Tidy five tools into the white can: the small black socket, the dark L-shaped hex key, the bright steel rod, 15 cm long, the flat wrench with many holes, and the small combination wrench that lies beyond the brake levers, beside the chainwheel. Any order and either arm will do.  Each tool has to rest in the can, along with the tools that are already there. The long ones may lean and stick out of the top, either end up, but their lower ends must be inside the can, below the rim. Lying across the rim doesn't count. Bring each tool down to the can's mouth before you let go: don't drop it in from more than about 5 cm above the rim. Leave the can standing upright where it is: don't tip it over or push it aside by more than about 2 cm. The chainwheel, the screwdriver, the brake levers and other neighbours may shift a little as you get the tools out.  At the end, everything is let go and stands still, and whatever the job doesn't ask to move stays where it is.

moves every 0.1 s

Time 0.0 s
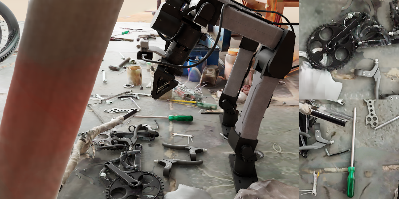C522 R519572556451587503513503599094 L506575451453588502510503599094

R498510498500493497460
R496520495501485495460
R494528493502479492460
R491530491502475492473
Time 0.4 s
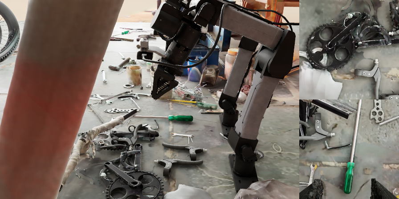C522 R519579555458591499502502600040 L506575451453588502510503599094

R489527491503473494482
R489526490504472495495
R490525489505471496500
R489525488506471496500
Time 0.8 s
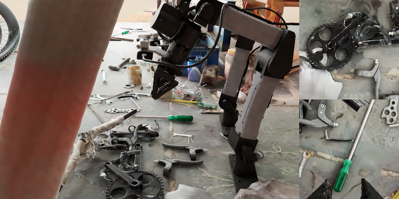C522 R518587554465594495482499598029 L506575451453588502510503599094

R490525488506471496500
R490525489507471497500
R491525491508471496500
R491524492508472496500
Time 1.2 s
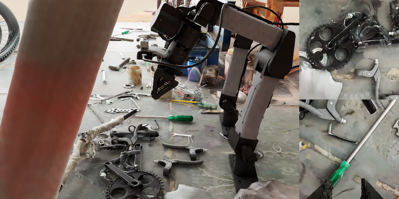C522 R515595550473596491453495588029 L506575451453588502510503599094

R491524493509472496500
R492526494509472495500
R493526494509472495500
R493526494509473495500
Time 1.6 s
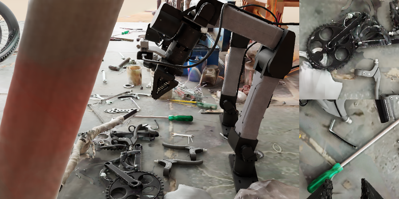C522 R513603548480598492432492573029 L506575451453588502510503599094

R494526494509473494500
R494526494509473494500
R494526495509472493500
R495526495509472493500
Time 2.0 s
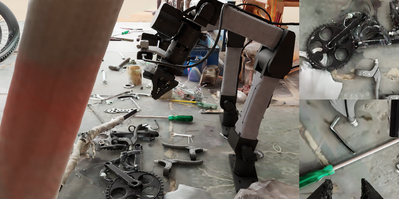C522 R511610547485599495417491555029 L506575451453588502510503599094

R496527495509472493500
R498527496509473493500
R498528497510473493500
R498529497510473494500
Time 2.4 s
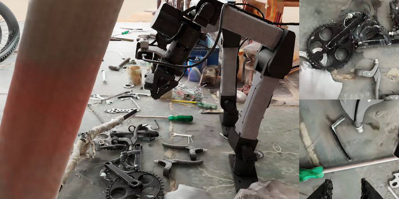C522 R509618545491600500404492528029 L506575451453588502510503599094

R499528498510474495500
R500525500509476496500
R500521501508480497500
R500514501506486498500
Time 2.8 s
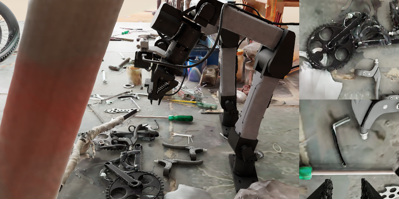C522 R508625544492600506401492508029 L506575451453588502510503599094

R501512500505488498500
R501512500505489497500
R503513500505489497500
R504514500504489497500
